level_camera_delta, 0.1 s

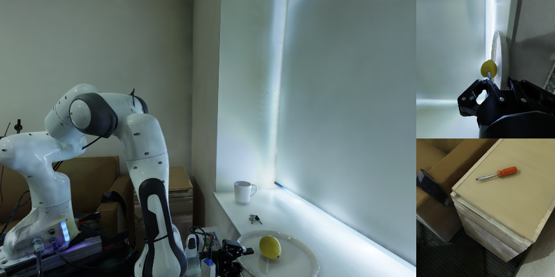R 134 467 604, 97 3 26, -3 100 0, 42. Camera 562, 0 13 99, 100 0 0

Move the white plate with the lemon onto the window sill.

R499509502499499502501
